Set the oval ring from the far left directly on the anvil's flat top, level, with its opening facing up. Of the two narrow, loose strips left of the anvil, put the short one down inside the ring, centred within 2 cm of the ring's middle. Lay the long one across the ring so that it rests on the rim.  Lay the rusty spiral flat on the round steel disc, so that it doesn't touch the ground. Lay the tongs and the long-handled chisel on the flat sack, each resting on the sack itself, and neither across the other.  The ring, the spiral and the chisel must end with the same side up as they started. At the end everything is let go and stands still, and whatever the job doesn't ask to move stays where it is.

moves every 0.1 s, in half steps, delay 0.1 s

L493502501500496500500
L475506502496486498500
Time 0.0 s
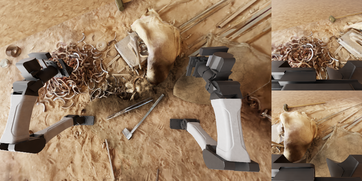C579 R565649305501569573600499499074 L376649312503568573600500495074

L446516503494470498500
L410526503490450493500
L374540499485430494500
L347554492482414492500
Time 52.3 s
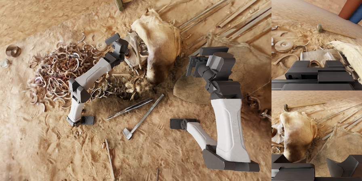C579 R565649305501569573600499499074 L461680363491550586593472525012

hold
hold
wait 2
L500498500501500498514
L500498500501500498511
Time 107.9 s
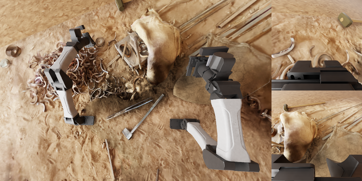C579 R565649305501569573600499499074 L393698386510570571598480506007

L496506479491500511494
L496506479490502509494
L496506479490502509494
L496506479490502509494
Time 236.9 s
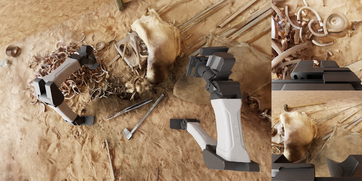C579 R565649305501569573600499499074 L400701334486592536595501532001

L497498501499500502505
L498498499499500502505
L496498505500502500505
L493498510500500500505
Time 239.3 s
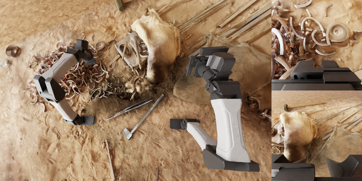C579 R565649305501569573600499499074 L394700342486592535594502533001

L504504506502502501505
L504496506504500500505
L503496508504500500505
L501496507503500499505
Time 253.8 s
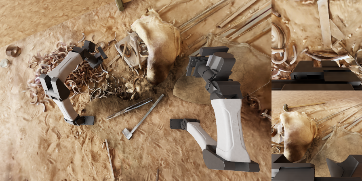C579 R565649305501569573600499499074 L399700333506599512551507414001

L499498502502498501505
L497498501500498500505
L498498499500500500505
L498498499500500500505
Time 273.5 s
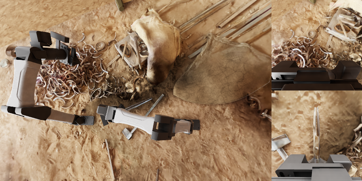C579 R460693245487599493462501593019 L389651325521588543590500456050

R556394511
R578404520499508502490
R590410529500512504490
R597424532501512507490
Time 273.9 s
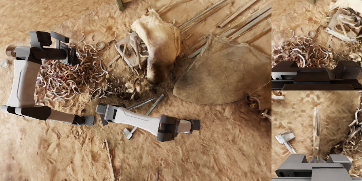C579 R465682247489599493465503594019 L389651325521588543590500456050

R597442532500510504490
R592456530502510505490
R585462530501508507490
R583462531502508510490
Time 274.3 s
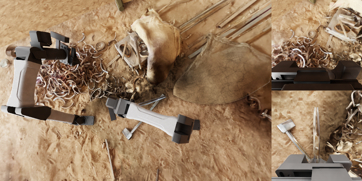C579 R481677252491599493473504596019 L389651325521588543590500456050

R577460535503508512490
R572460535505508515490
R573462533505506515490
R574466531505506513490
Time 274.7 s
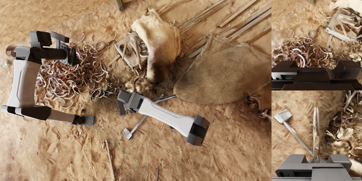C579 R496675257491599493480505598019 L389651325521588543590500456050

R574470529504506510490
R576474530504506510490
R579476529504504510490
R582478526503504508490
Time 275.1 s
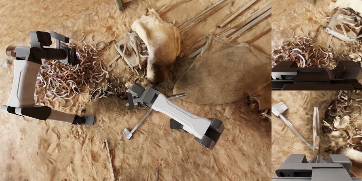C579 R508673262488599495487504599019 L389651325521588543590500456050

R582478526503504508490
R584480522504504506490
R587482520502502505490
R589484516501502503490
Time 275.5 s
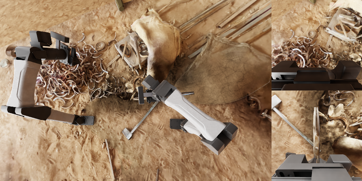C579 R521672268485599497494502600019 L389651325521588543590500456050

R589484516501502503490
R589488516501500503490
R588488513501500503490
R588490513501500503490
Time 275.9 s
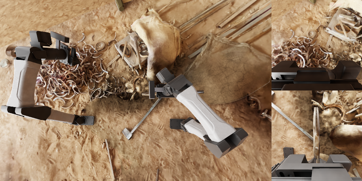C579 R535671273485599497500503600019 L389651325521588543590500456050

R586490512501500503490
R584490512503498503490
R583492514504498502490
R581492513504498502490
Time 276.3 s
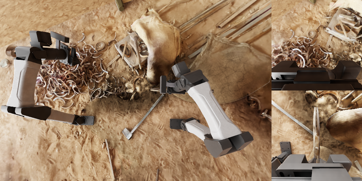C579 R549671277484599498507503600019 L389651325521588543590500456050

R581494513504498502490
R581494513501498503490
R580496516501498503490
R578498520501498503490
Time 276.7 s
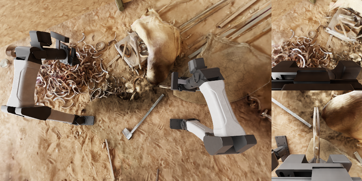C579 R563672280484599500512502599019 L389651325521588543590500456050

R577498528502498501490
R578494535504498502490
R581490539506498500490
R582490537506500500490
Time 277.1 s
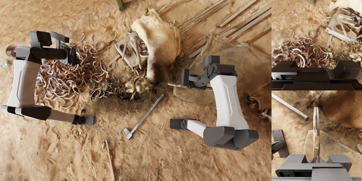C579 R577674282483598498517505598019 L389651325521588543590500456050

R583492535506500500490
R583494535506500500490
R583494535504500500490
R583494535504500500490
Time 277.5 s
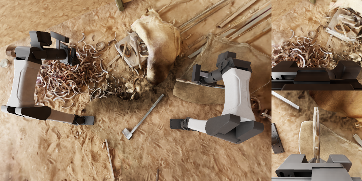C579 R591675287482598500522504598019 L389651325521588543590500456050

R583492535505500498490
R584492531505502498490
R585492530505502498490
R586492528503504499490
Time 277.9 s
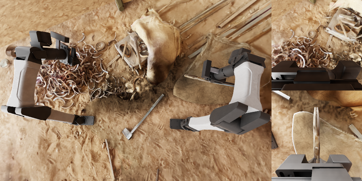C579 R604676292482598502526503597019 L389651325521588543590500456050

R588494528503504499490
R584498527503502499490
R579502523503502499490
R563514516501502498490
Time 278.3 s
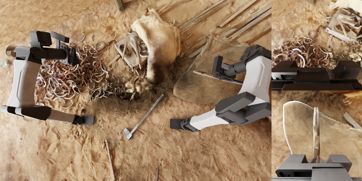C579 R618678297482598503530502595019 L389651325521588543590500456050

R547524511
R529528508
R521526511
R519524510507498494490
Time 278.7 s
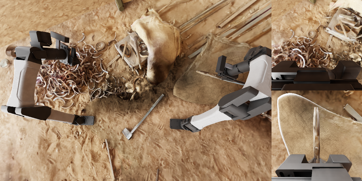C579 R623683297480598501532505595019 L389651325521588543590500456050

R516530509507498494490
R514536504
R514534504504500495490
R516522509504500495490
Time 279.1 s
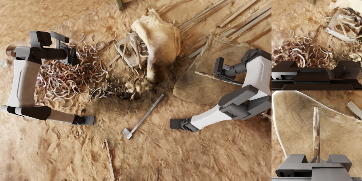C579 R623688297480598501531505595019 L389651325521588543590500456050

R518518510505500493490
R516516509504500495490
R513518505504500495490
R512518503
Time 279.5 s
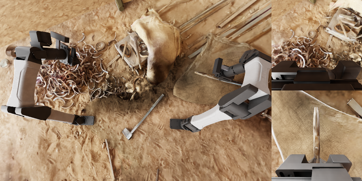C579 R624691298481598503531504595019 L389651325521588543590500456050

R511520500
R512518503
R512518503
R512518503
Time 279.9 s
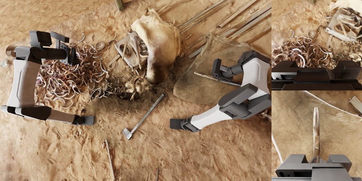C579 R624693298481598503531504595019 L389651325521588543590500456050

R512518503
R512520503
R512516503
R511514500
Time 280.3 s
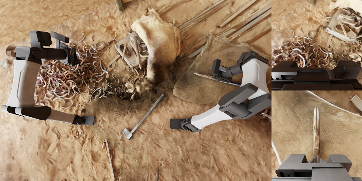C579 R624694298481598503531503595019 L389651325521588543590500456050

R511510500
R509510499
R509508499
R509508499
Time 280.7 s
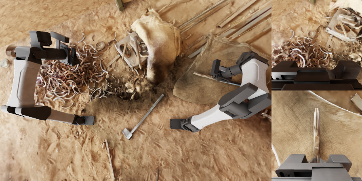C579 R624695298482598503531503595019 L389651325521588543590500456050

R509506499
R507506499
R507504499
R505504498
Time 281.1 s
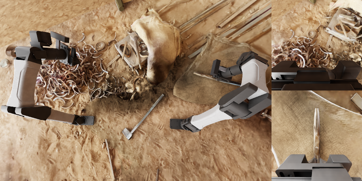C579 R625695298482598504531502595019 L389651325521588543590500456050

R505504498
R504504500
R504504500
R503504499
R503504499
R502504501
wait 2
R502502501500500500521
R502502501500500500521
R502502501500500500520
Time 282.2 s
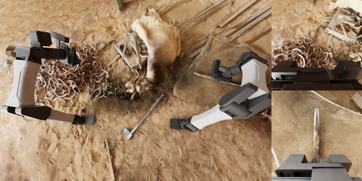C579 R625696298482598505531501595029 L389651325521588543590500456050

R494502498
R487500499
R487498499
R488498497
R491490496
R492484499
R494470500
R497456503
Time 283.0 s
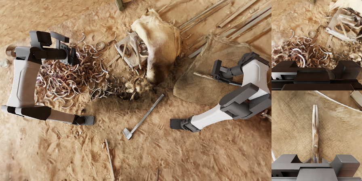C579 R627696298483598505532501595040 L389651325521588543590500456050

R500440506
R498434506
R492428499
R488424493
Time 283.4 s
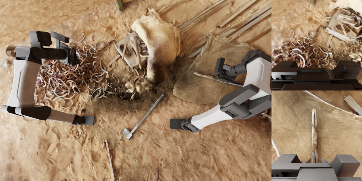C579 R628690299483598506532500595040 L389651325521588543590500456050

R465432479497494501500
R446438468498488499500
R427440458501482498500
R415434453503480497500
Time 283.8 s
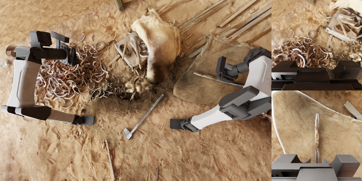C579 R624685297481598503530503595040 L389651325521588543590500456050

R417434454505480493500
R421440456505480493500
R424448455505480493500
R424456455504480495500
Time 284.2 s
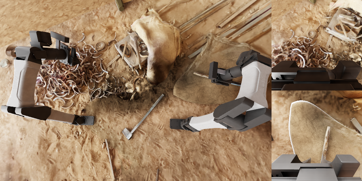C579 R611679290482598501519502598040 L389651325521588543590500456050

R423460452504482495500
R421464451504482495500
R421468451504482495500
R421474449504482495500
